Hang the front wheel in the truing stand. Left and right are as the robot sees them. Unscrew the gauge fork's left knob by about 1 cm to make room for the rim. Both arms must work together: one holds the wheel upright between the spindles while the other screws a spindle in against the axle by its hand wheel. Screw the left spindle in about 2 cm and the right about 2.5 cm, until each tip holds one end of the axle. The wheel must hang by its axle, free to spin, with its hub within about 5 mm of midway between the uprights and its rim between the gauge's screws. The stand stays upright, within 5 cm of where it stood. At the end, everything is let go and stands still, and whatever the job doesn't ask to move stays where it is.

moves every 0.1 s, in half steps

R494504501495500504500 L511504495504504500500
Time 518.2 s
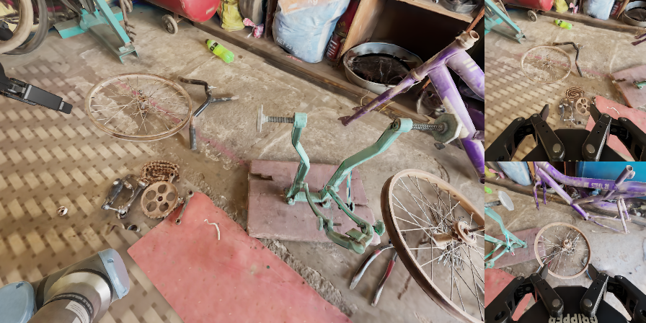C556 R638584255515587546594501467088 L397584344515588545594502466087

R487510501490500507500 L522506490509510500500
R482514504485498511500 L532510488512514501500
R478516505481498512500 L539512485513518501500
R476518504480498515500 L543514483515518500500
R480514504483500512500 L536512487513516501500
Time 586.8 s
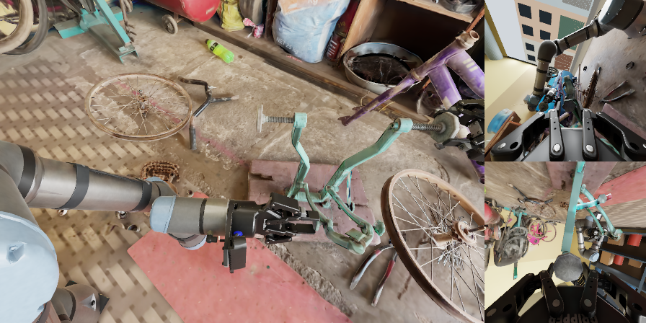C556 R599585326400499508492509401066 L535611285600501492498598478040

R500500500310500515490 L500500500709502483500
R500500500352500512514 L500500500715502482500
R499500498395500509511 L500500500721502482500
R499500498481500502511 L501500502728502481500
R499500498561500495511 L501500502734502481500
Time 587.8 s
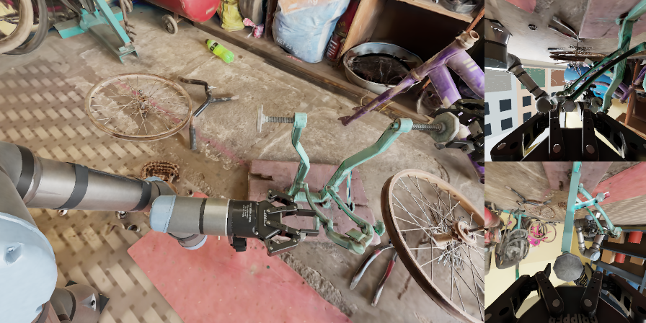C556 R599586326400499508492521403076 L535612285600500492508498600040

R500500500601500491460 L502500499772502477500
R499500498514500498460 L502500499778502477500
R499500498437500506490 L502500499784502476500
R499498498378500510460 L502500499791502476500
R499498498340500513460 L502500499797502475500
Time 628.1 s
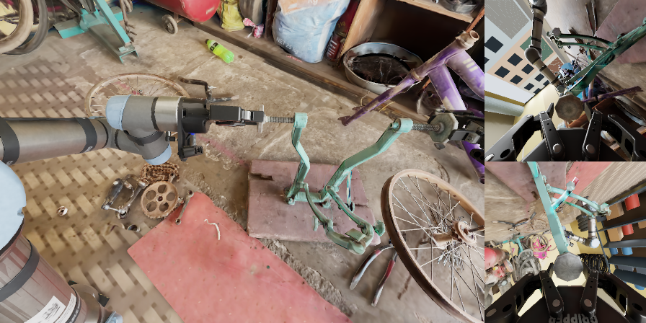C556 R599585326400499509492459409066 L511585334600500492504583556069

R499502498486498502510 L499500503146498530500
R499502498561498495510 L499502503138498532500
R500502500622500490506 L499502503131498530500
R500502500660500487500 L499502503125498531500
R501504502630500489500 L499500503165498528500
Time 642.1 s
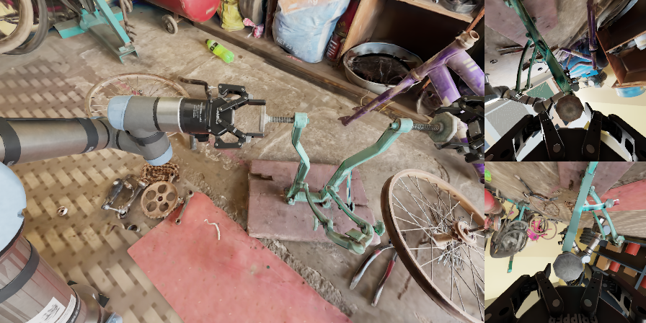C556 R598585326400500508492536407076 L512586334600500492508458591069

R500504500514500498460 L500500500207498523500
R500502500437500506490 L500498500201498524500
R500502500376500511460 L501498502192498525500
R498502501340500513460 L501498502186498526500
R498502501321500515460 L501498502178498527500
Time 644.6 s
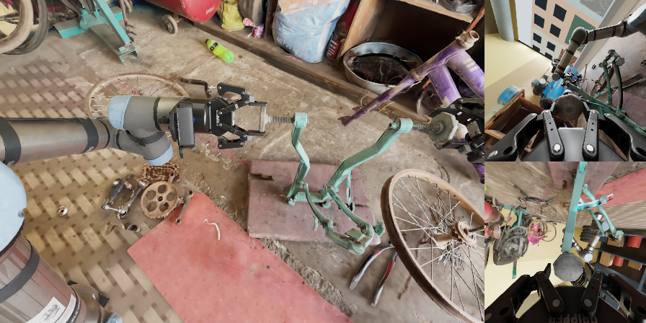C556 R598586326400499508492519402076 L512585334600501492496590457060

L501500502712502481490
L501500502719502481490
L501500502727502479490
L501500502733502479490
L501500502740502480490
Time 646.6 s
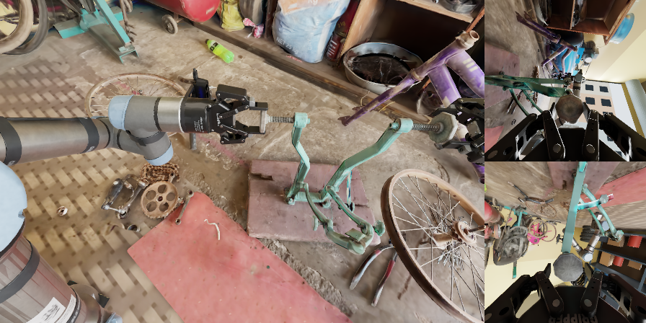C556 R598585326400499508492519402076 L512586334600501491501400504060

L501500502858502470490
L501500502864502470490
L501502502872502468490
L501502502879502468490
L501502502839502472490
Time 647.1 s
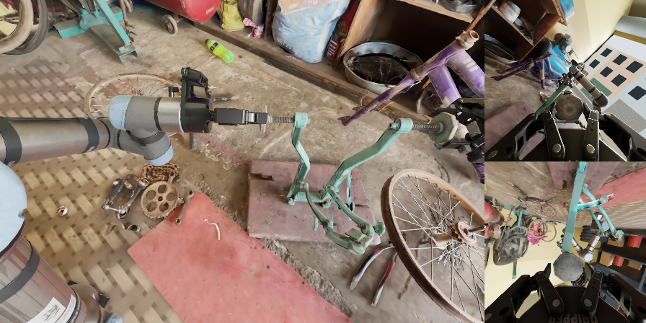C556 R598585326400499508492519402076 L513585334600501491494434425060

L501502502799502474490
L501502502759502478490
L501502502717502482490
L501502502677502486490
R500500500547500497500 L501502502588500492514
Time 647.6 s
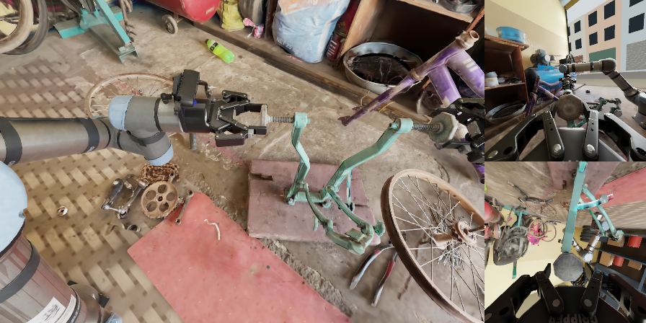C556 R598585326400499508492520402076 L513585334600501492492515401060

R500500500594500491500 L501502502500500500509
R500500500588500492460 L501500502418500507509
R500502500567500495460 L501500502361500513509
R500502500492500501460 L501500502329500514507
R500502500423500508490 L500500500313500516500
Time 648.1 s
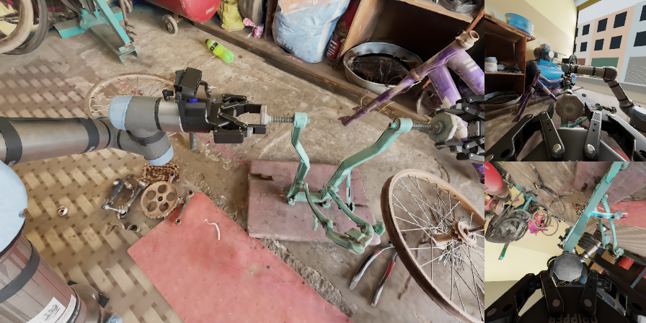C556 R598585326400500508493548413065 L513585334600501492492479402069

R498502501370500511460 L500500500306500515500
R498502501335500513460 L500500500298500516500
R498502501319498516460 L500500500290500518500
R498502501310498515490 L500500500283500518500
R498502501352500512514 L500502500275500520500
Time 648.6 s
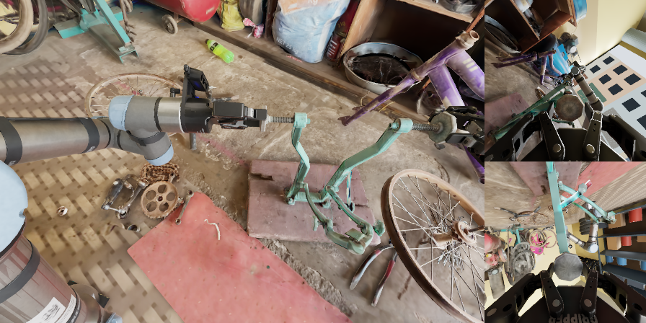C556 R598585326400499508492475404065 L513585334600501491497412453069

R498502501395500509511 L500502500266500519500
R499502498481500502511 L500502500260498520500
R499502498559500496511 L501500502252498521500
R499502498622500490507 L501500502245498522500
R500500500660500487500 L501500502237498523500
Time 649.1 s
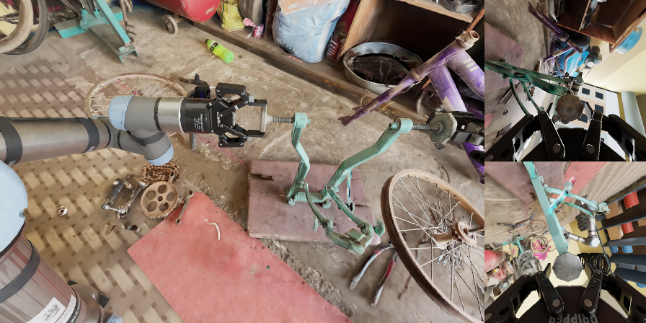C556 R598585326400499508492470405076 L513586334600500491504408539069

R500502500679500485500 L501500502230498522500
R501504502687500484500 L500500500224498522500
R501504502645500487460 L500500500216498524500
R501504502601500491460 L500500500209498524500
R501504502515500500460 L500500500202498523500
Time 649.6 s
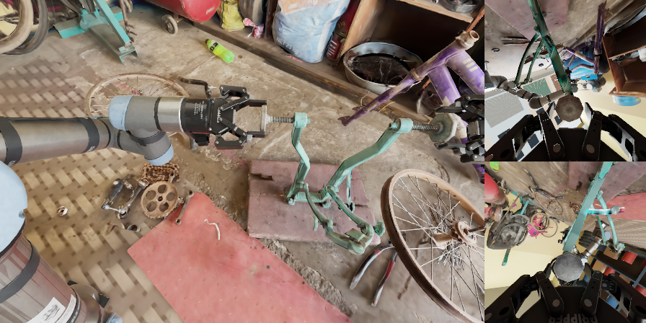C556 R598585326400500508493545411071 L513586334600500492508473596069

R500502500437500506490 L500500500194498525500
R500502500376500511460 L500500500188498525500
R498502501340500513460 L500500500180498526500
R498502501321500515460 L500500500173498527500
R498502501313500516490 L501500502165498527500
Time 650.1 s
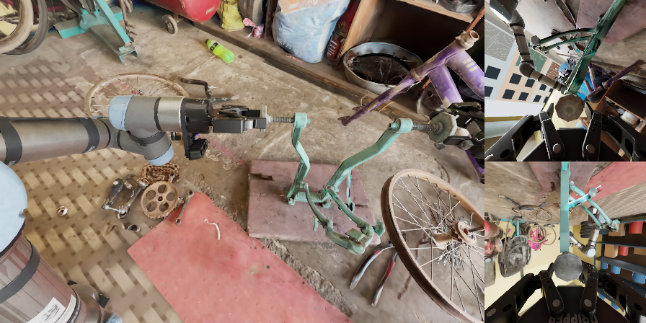C556 R598585326400499508492491401066 L513585334600500492506557582069

R498502501355500513514 L501500502158498527500
R500502500397500510510 L501500502150498529500
R500502500483500501510 L501500502144498529500
R499502498561500495510 L501500502138498530500
R500502500622500490506 L501500502129498531500
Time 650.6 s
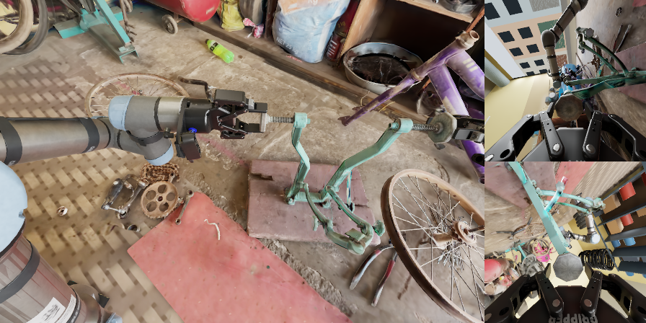C556 R598585326400499508493457410076 L513585334600501493500600507069

R500500500660500487500 L501500502123498532500
R500500500632500488500 L501500502163498527500
R501502502594500491500 L500500500205498524500
R501504502557500495500 L500500500245498520500
R500504500530500498500 L500500500287500517500
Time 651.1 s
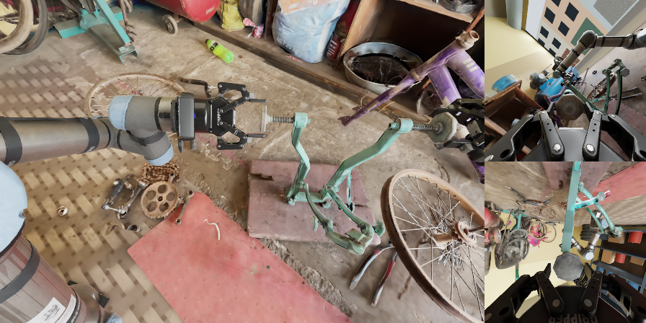C556 R598585326400499508492515401076 L513585334600501492494568427069

R500502500514500498500 L500500500376500511470
R500502500506500499500 L500500500464500503470
L500502500549502496470
L500502500618502490490
L501502502660502487479
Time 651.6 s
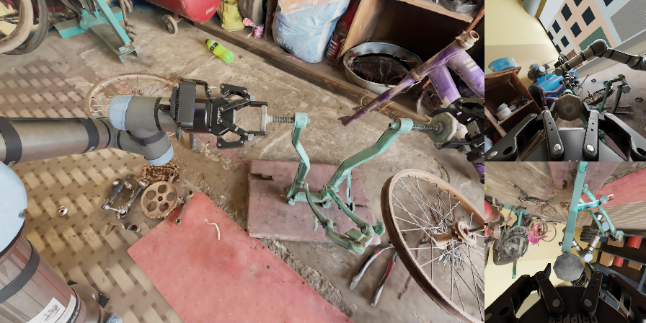C556 R598585326400500508492519402076 L513585334600501492493558419060

L501500502681502484479
L501500502692502484479
L501500502698502483490
L501500502706502482490
L501500502712502481490
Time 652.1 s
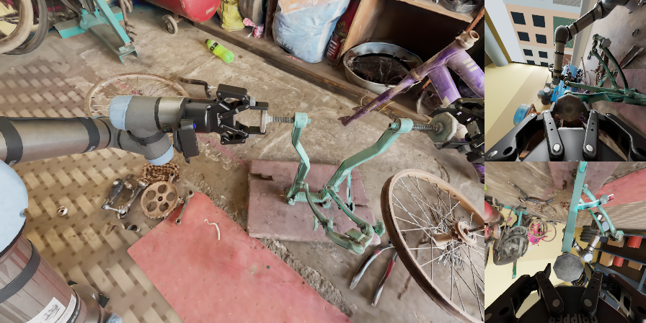C556 R598586326400500508492519402076 L513585334600501492499600494060

L501500502719502481490
L501500502726502482490
L501500502734502481490
L501500502740502480490
L501500502746502480490
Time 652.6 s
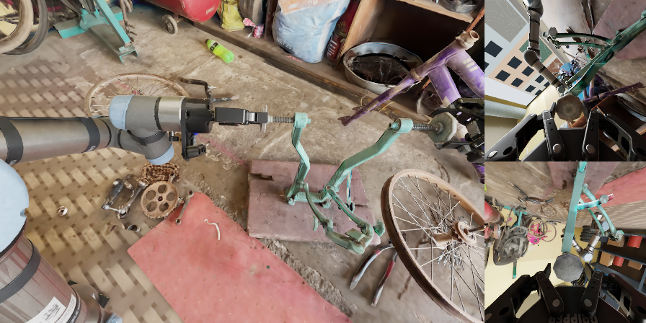C556 R598585326400499508492519402076 L513585334600500492506568573060

L501500502755502478490
L501500502763502477490
L501500502771502475490
L501500502778502477490
L501500502784502476490
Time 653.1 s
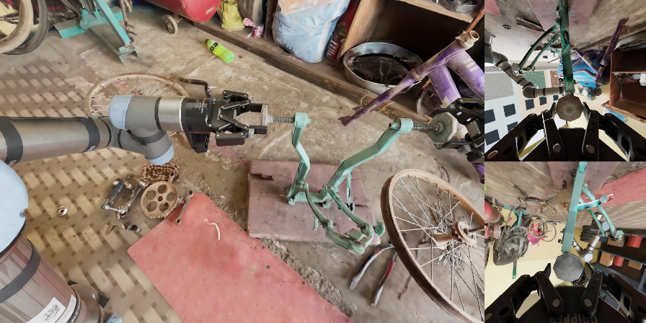C556 R598585326400499508492519402076 L513585334600500491509486599060

L501500502792502475490
L501500502799502474490
L501500502807502473490
L501500502814502474490
L501500502822502473490
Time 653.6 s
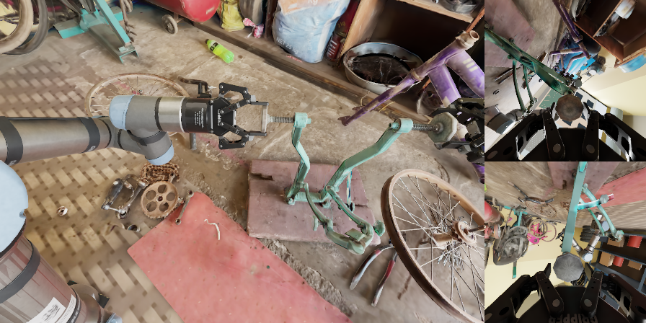C556 R598585326400500508492519402076 L513586334600500491505414551060

L501500502828502472490
L501500502836502471490
L501500502844502472490
L503500501852502471490
L503500501860502469490
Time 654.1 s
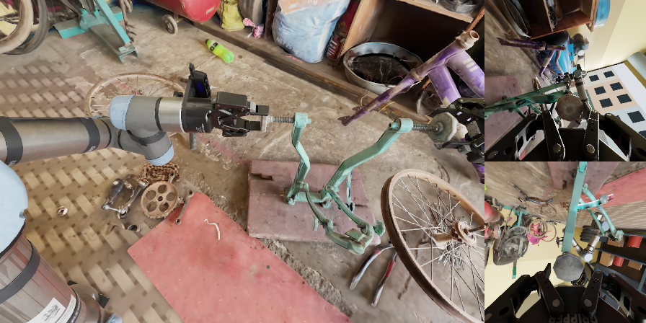C556 R598585326400500508492519402076 L513585334600501491498406467060

L503502501866502469490
L503502501874502467490
L501502502835502472490
L501502502792502475490
L501502502753502479490
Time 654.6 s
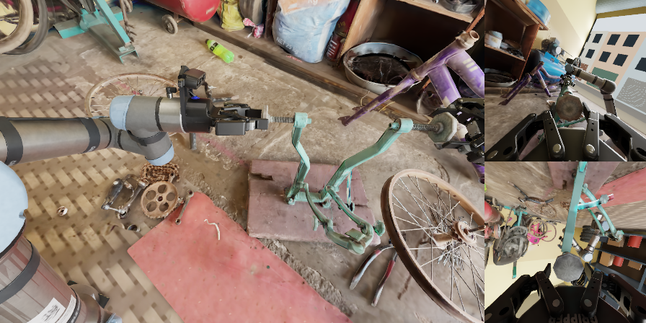C556 R598585326400500508492519402076 L513585334600501491493458410060

L501502502712502481490
L501502502673502486490
R500500500547500497500 L501502502585500494514
R500500500593500492500 L501502502496500500509
R500500500586500493460 L501502502412500508509
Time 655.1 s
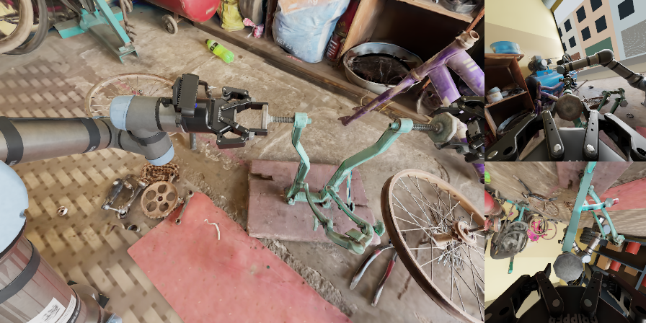C556 R598585326400500508492534406076 L513585334600501492492524403061

R500504500566500495460 L501500502357500512509
R500504500492500501460 L500502500327500514506
R498504501424500507490 L500502500313500516500
R499504503370500511460 L500500500304500516500
R499504503335500513460 L500500500298500516500
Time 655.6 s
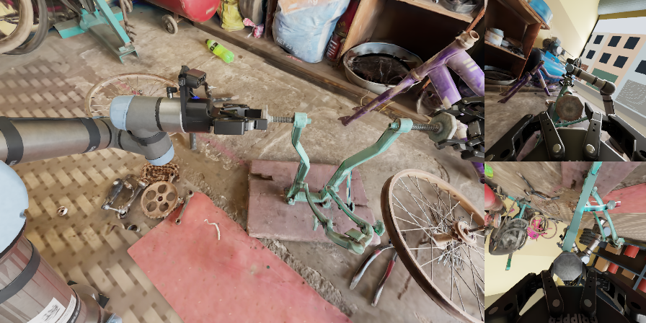C556 R598585326400499508492526404062 L513585334600501491493447415069

R499504503319500516460 L500500500290498518500
R499504503310500515490 L500500500283498518500
R498504501351500513515 L500502500275500520500
R498504501395498509515 L500500500266500519500
R499504498479498503515 L500500500260500520500
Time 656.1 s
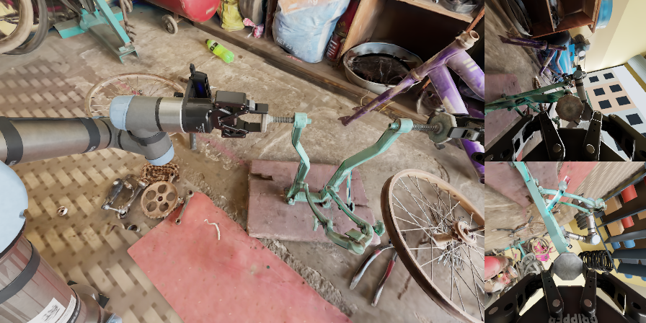C556 R598585326400499509493452413064 L513585334600501491500401487069

R499504498559498496515 L500500500254500520500
R500504500620500491510 L500500500245500522500
R501504502658502488500 L501500502239500522500
R501504502677502486500 L501502502230500522500
R501504502687502484500 L501502502222498523500
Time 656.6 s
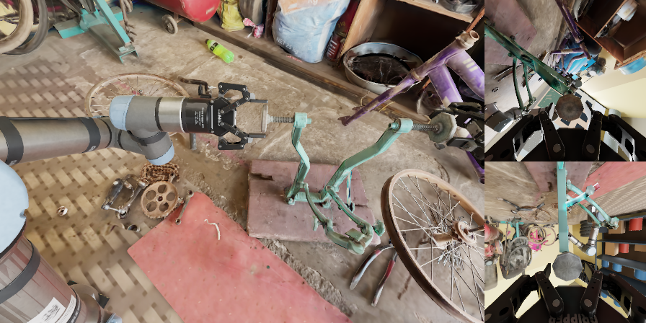C556 R598585326400499508492504400077 L513585333600500491506427568069

R501504502645502487460 L501502502216498524500
R501504502603500490460 L501502502208498525500
R501504502514500498460 L501500502201498526500
R500502500437500506490 L501500502192498525500
R500502500376500511460 L501500502186498526500
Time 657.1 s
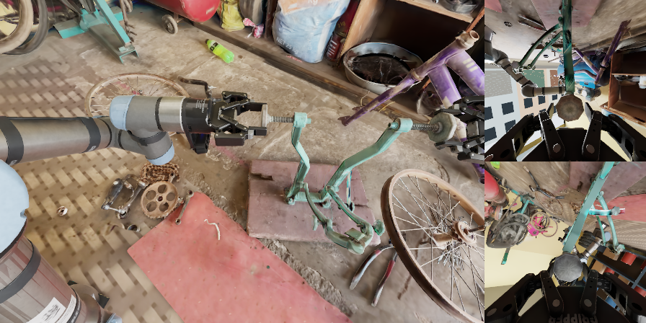C556 R598585326400500508493538408065 L513585333600500492508507599069

R500502500340500513460 L501500502180498526500
R500502500321500515460 L500500500172498528500
R500502500313500516490 L500500500165498528500
R498500501355500513514 L500500500158498527500
R500500500397500510511 L500500500150498529500
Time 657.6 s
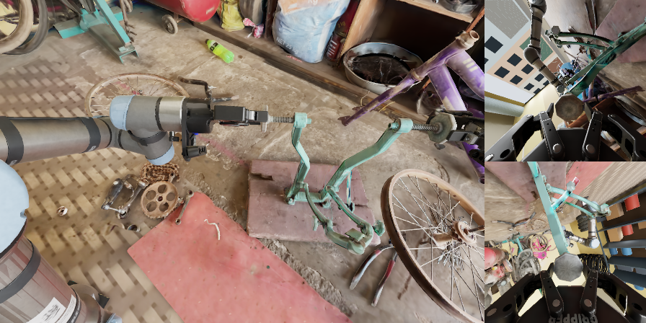C556 R598585326400499508493460409065 L513585334600500492504582556069

R500500500484500503511 L500500500144498529500
R500500500561500495511 L500500500138498530500
R500502500622500490507 L500500500131498530500
R501504502659500485500 L500500500123498532500
R501504502630500489500 L501500502165498527500
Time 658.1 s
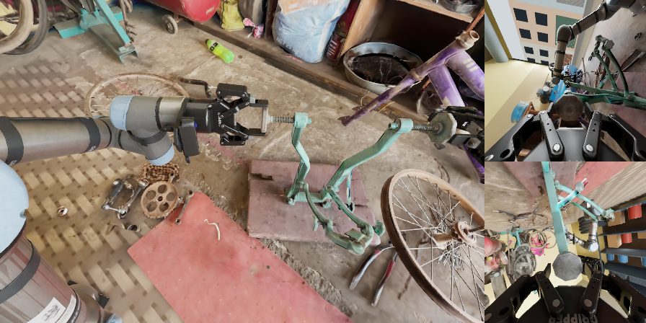C556 R598585326400499508492487401076 L513585334600501492497596471069

R501504502593500492500 L501500502205498524500
R500504500553500496500 L501500502247500521500
R500504500527500497500 L501500502287500517500
R499504503513500499500 L500500500327500514500
R499504503 L500502500370500511500
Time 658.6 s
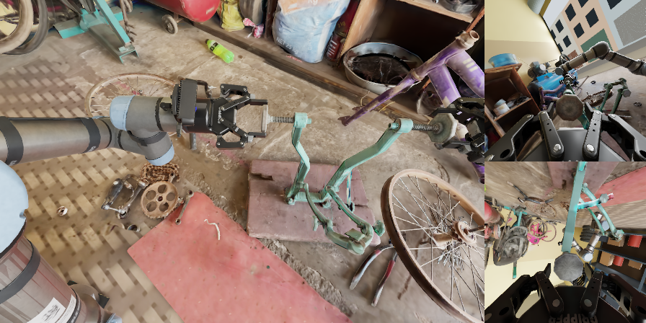C556 R598585326400499508492518402076 L513585334600501492493546411069

L500502500409500507500
L500502500496500500470
L500502500567502495470
L500502500627502490470
L501502502665502487490
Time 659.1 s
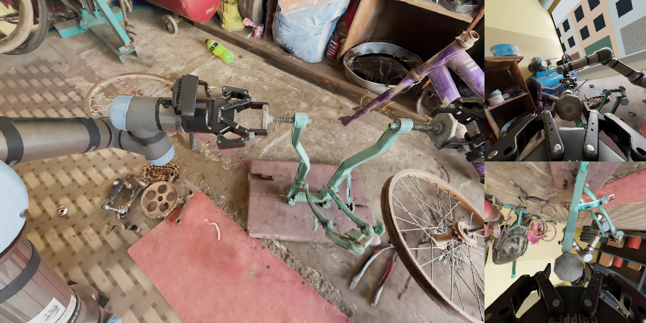C556 R598585326400499508492520402076 L513585334600501492492540409060

L501502502682502486479
L501502502692502484479
L501502502700502483479
L501502502709502483490
L501500502717502482490
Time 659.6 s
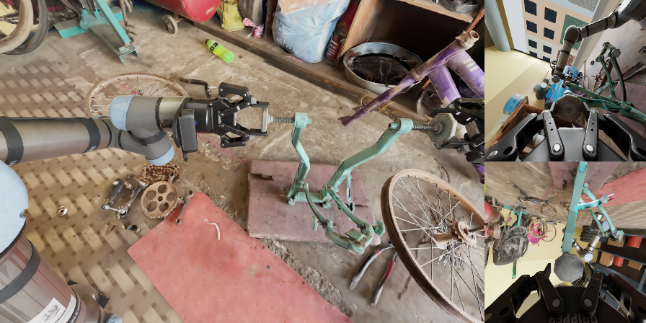C556 R598586326400499508492519402076 L513585333600501492497596472060

L501500502723502481490
L501500502729502480490
L501500502738502479490
L501500502744502479490
L501500502750502478490
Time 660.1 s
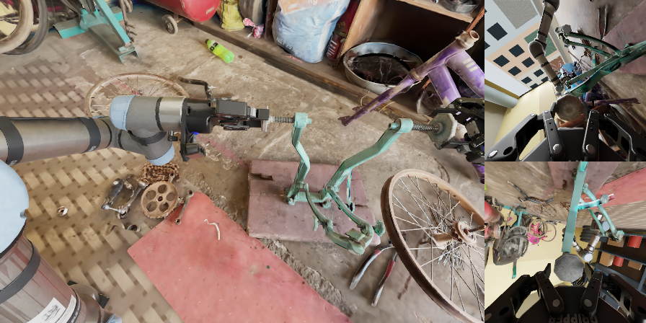C556 R598585326400499508492519402076 L513585333600500492504582557060

L501500502759502478490
L501500502765502478490
L501500502772502477490
L501500502780502476490
L501500502786502475490
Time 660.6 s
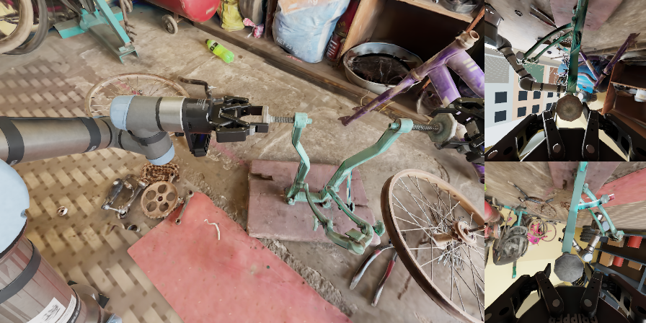C556 R598585326400499508492519402076 L513586333600500492508508599060

L501500502795502476490
L501500502801502475490
L501500502809502474490
L503500501816502473490
L503500501825502474490
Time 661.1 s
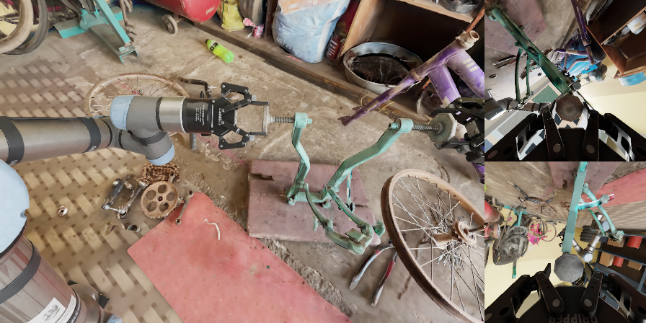C556 R598585326400499508492519402076 L513586334600500491506428569060

L503500501833502472490
L502500499839502472490
L502500499847502470490
L502500499854502472490
L502500499862502470490
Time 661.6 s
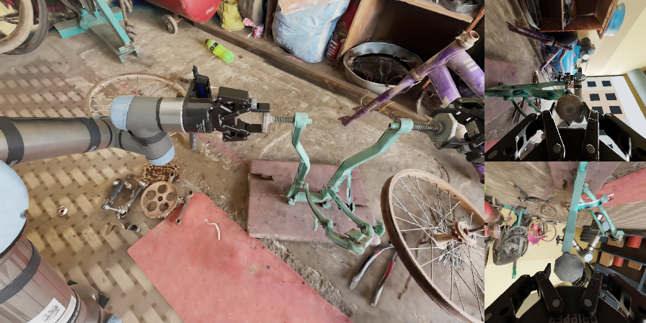C556 R598585326400499508492519402076 L513586334600501491500401488060

L502500499869502470490
L502500499877502468490
L502502499886502469490
L502502499844502472490
L502502499803502474490
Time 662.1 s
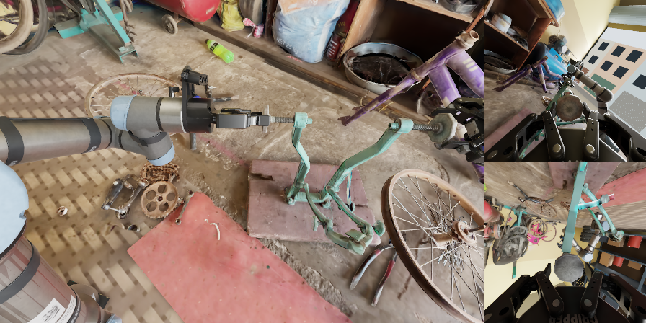C556 R598585326400499508492519402076 L514585334600501492494446416060

L500502500764502479490
L501502502721502482490
L501502502682502486490
R500500500546500495500 L501502502593502492514
R500500500593500492500 L501502502504500500509
